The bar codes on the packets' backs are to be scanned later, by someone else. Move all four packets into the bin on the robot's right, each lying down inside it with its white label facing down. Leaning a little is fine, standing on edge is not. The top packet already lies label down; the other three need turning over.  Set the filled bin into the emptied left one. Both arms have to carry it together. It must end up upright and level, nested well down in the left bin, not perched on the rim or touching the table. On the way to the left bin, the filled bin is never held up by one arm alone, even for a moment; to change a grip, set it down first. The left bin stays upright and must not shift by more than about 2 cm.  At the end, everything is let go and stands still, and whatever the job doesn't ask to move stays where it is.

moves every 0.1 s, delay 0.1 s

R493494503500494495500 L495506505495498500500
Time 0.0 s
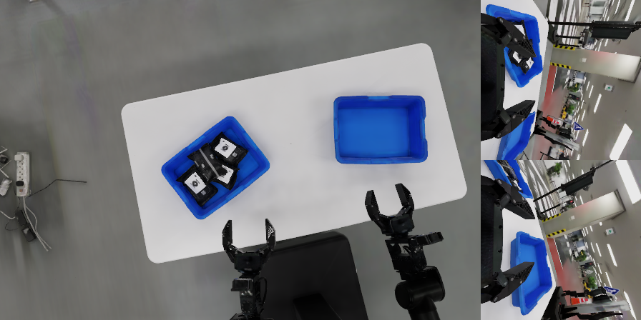C586 R606764250477512597593530519103e639727111 L501752227497511599597478505104e523725084

R487489506501487490500 L490512511490497499500
R485482509502485488500e552499521 L487509515489496499500e473510510
R486483510502485488500e557497527 L486508515489496500500e466511512
R481482508502483488500 L491509515489497500494
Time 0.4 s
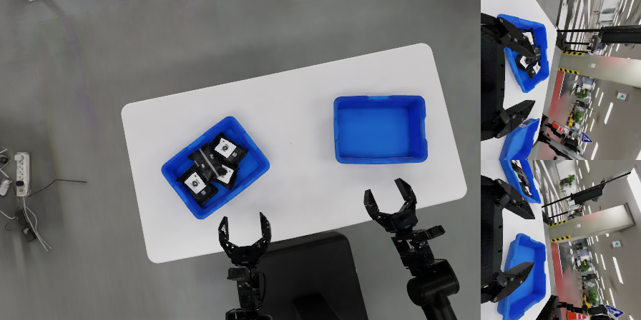C586 R601760252464516592593518534103e649727115 L497758230492526596596478514104e519728087

R481483508502484488500 L490509516490496500494
R484482509502485488500 L487508516490496500493e474514525
R485482510502485488500e531496532 L486508516490496499500e469513527
R485481510502485488500e530495536 L487508516489497500500
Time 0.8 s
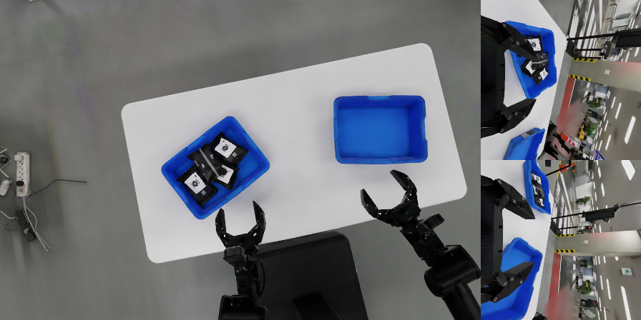C586 R594755255447523582584502554103e664725126 L493764235487543590595480523098e511733095

R484481510502484488500 L487509516489496500500
R484481509502484488500 L486508517490496500500e485513539
R485481510503485488500 L486509517490496499500e482511540
R484481510503485488500 L485511517489496500494
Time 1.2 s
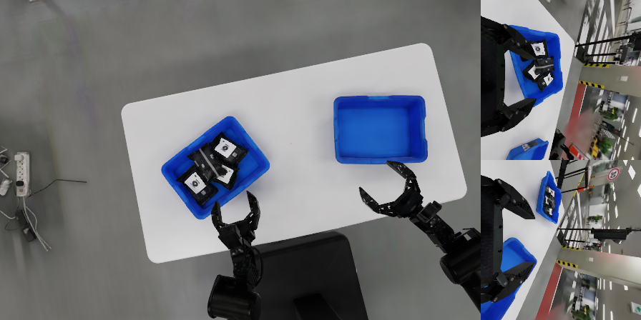C586 R588750258435532569569488571103e675723142 L488769240483557580593483532097e505739109

R484482510502485488500 L486510517489496500494
R483481509502484488500 L487509518489496499493e492506546
R483481509502484488500 L486509517489495499500e489502545
R483482510502485488500 L484511517489495499500
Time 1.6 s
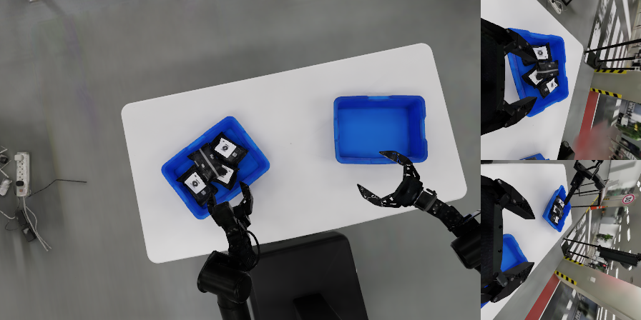C586 R581744261428543554549477584103e681718161 L483775245479571568591489540091e502742127

R484483511502485488500 L487512517489496499500
R484483510502485489500 L488511517489496499500
R485484511503485488500 L488511517489496498500e491492542
R485484511502485488500 L488511517489495498495e487488540
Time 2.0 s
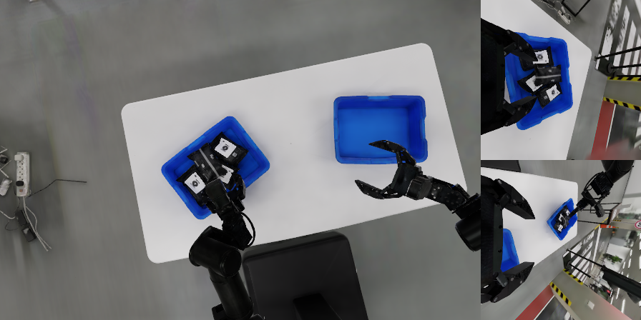C586 R574738264426557536521468593103e681711182 L478782252477583551588496547090e502741147

R485483511502485488500 L485512515488495499495
R491488508502491493500 L495506511493498499495
R491490507502493494500 L496505509495498499500e489491518
R491493505500491492500 L494509506493498499500e485489517
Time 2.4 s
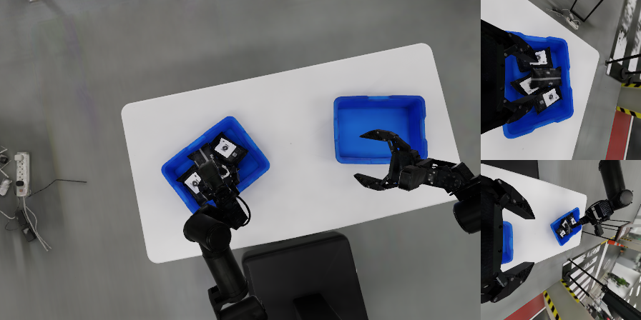C586 R571733266428565527504466594103e677705195 L474785255475588541586501551085e499737158

R489490507501491493500 L492509506492498500500
R494493506501495496500 L496503506496499500500
R495495503501496497500 L499503504497499500500
R495496503501495496500 L499505501496499500500e487493505
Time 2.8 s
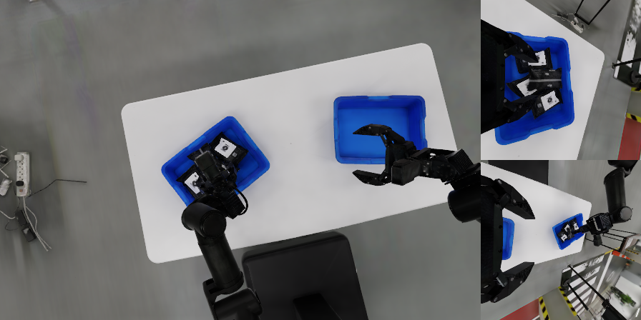C586 R568731268432570520492465593103e673702202 L472788257474591533585505553085e495733164

R493495503500494496500 L500506502496499499500e484491505
R494495503500495496500 L496506500495499501500
R495494504501495496500 L499506501495498500500
R495495503501495496500 L500504502496498499500
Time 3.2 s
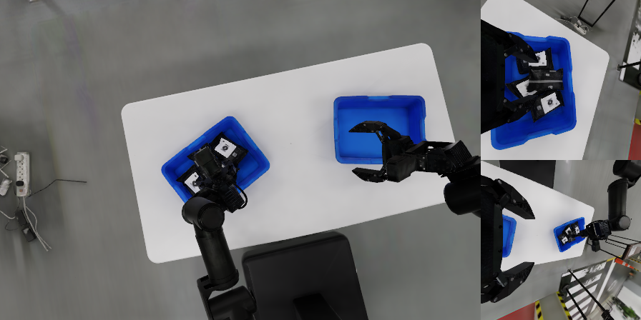C586 R566729269435575514481466592103e670700207 L472790257474593526583508555085e491731166

R497497503 L500502501e489494502
R498499501 Le489496498
L497501499
hold
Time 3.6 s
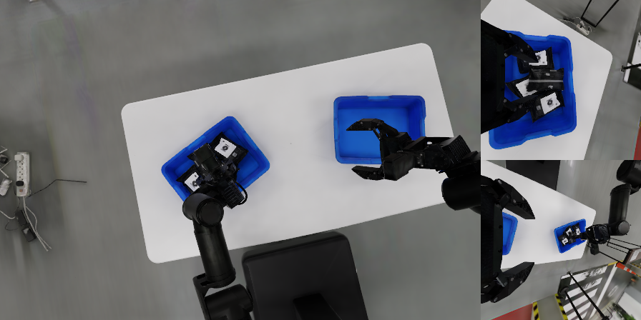C586 R565728270436576513479466592103e668699209 L472791258475594524583508556085e490729168

hold
hold
hold
hold
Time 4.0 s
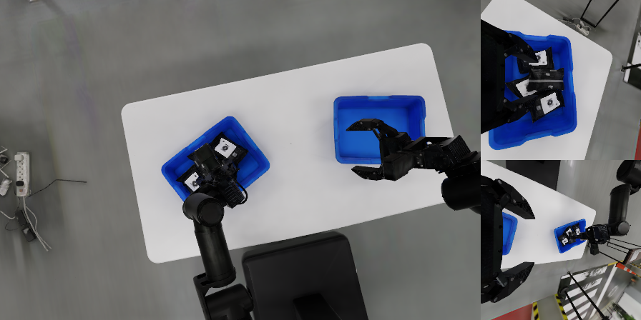C586 R565728270436576513479466592103e668699209 L472791258475594524583508555085e490729168

hold
L497507501
L494513502
L492524503
L494532505
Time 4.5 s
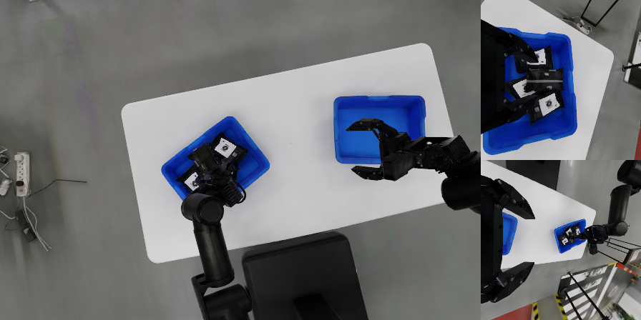C586 R565728270436576513479466592103e668699209 L470795259475594524583508556085e488728168

L496531503e493495503
L496526502e494495504
L497514501500501501463
L499505499500501501464
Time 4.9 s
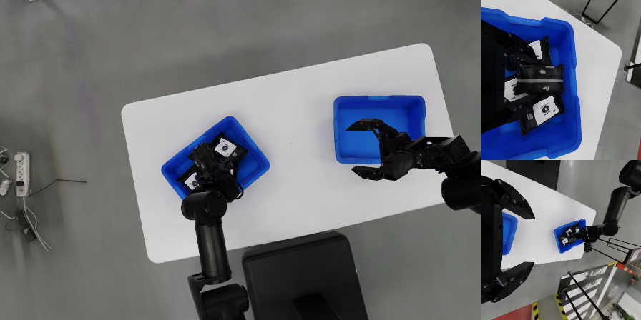C586 R565728270436576513479466592103e668699209 L468806261475594524583508555079e486726170

L500501500500500500470
L500502498499500500480
L500502498499500500480
L500502498499500500480
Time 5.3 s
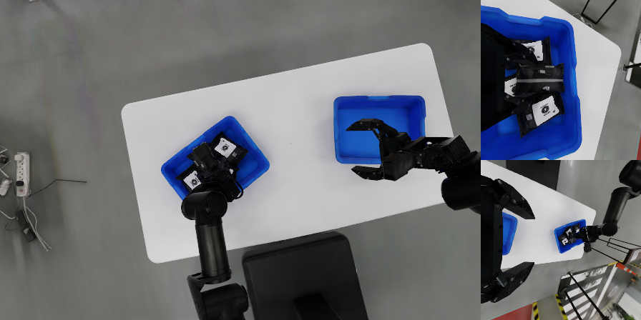C586 R565728270436576513479466592103e668699209 L469806261475594525583508555069e486726170

L500502498
L500501498
L502482495
L505462492
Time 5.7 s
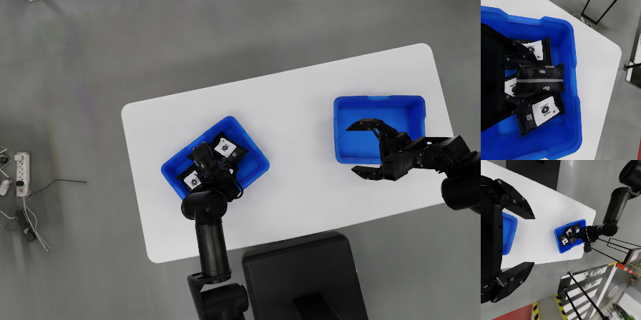C586 R565728270436576513479466592103e668699209 L469805260474594523583509555069e486726170

L507448497504507500490
L508446498506513501490
L512459500505516502490
L520471505505518501490e478492491
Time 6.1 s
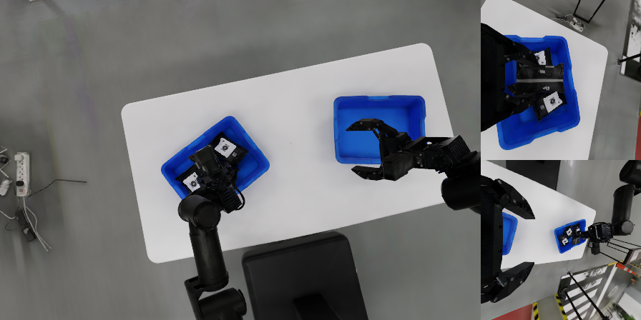C586 R565728270436576513479466592103e668699209 L473786257477593530590509542069e483727165

L526478506505520501490e474489492
L524479506505520503490
L529479507506521502490
L528478508506520502490e480485499
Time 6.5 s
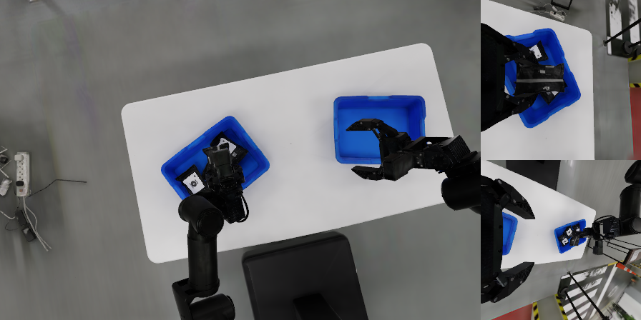C586 R565728270436576513479466592103e668699209 L483780258486591539598507519069e477724163

L526478508505520503490e477481501
L527479508505520503490
L528478508506520502490
L528478507506520502490e481478504
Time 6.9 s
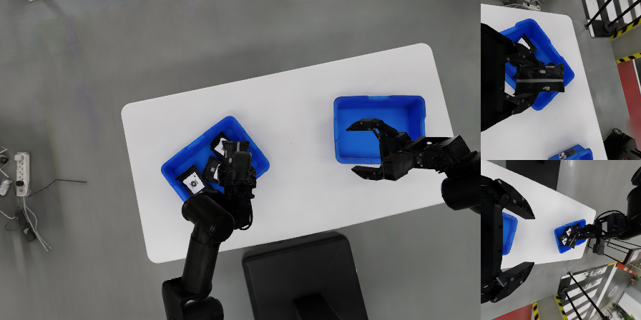C586 R565728270436576513479466592103e668699209 L494773261496588548599509491069e470718164

L528478507505520502490e479473506
L527479507505521503490
L528478507506520503490
L529478506506520502490
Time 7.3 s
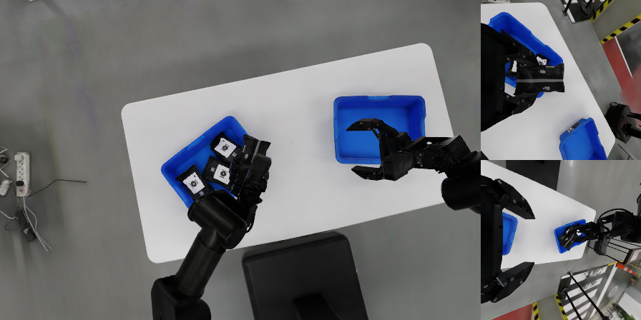C586 R565728270436576513479466592103e668699209 L506765263510584553591514461069e463709166

L530478506505521501490e486472509
L528478507505520502490e487470510
L526478507506520503490
L529479505506520502490
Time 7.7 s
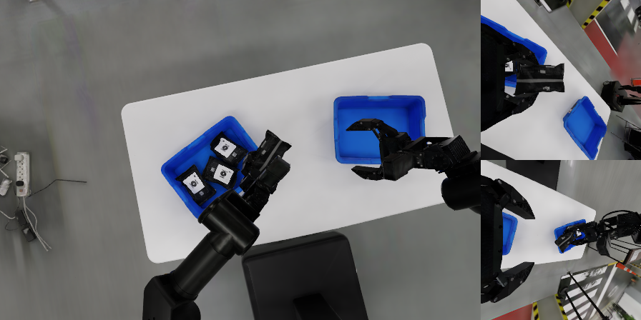C586 R565728270436576513479466592103e668699209 L518758265524581553576518438069e459700169

L529479505505520502490
L529479505505521502490
L529479505506520502490
L529480504505520502490
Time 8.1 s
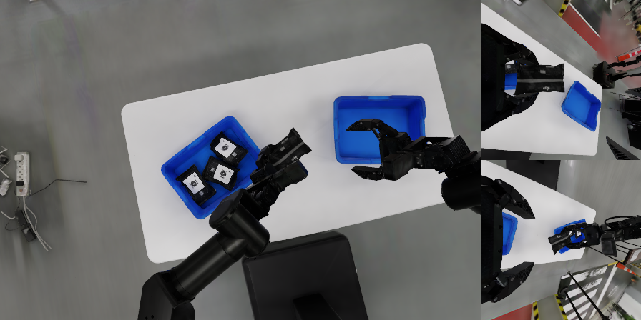C586 R565728270436576513479466592103e668699209 L529751267537578550556524421068e458693173

L530480504505520502490
L529479506505520502490
L528481505504520502490
L528481505505520501490
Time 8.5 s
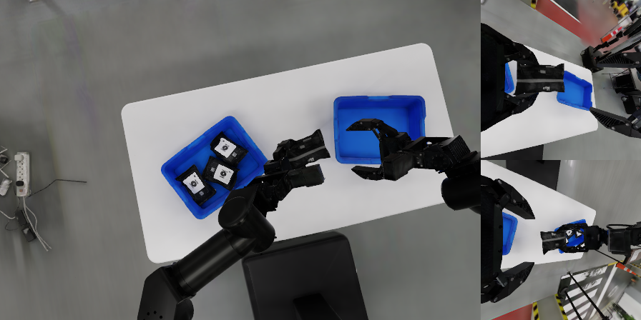C586 R565728270436576513479466592103e668699209 L539744268547577543534529411068e459688177

L516487503503512501490
L505495502501503501490
L501497501e501503500
L502498500
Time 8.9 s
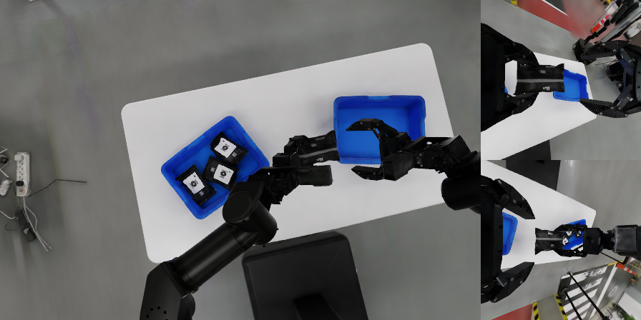C586 R565728270436576513479466592103e668699209 L544741269551577539521533408068e460686180

L503498498
L504498498
L502498499
L501498500
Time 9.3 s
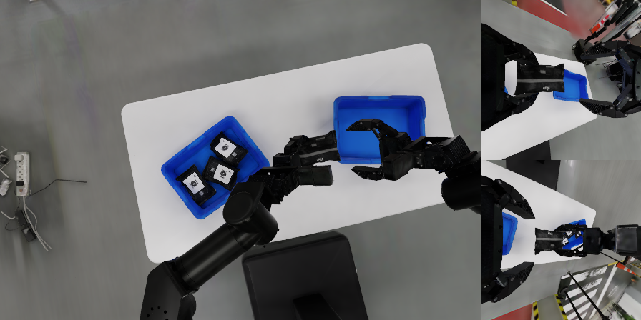C586 R565728270436576513479466592103e668699209 L545741269552576539521533408068e461686180

hold
hold
hold
hold
